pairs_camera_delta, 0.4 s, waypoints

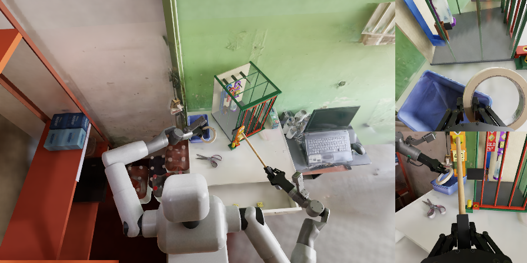R 367 201 1081, -61 -58 53, 78 -54 31, 18. L 36 -14 1306, 62 -16 77, 57 77 -29, 15. Camera 1241, -1 -52 -85

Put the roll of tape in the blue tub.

R: position x=+0 y=+0 z=+0 grip=-18 | L: position x=-50 y=-41 z=+60 rotation rx=-11.9 ry=-19.8 rz=+11.1 grip=-15
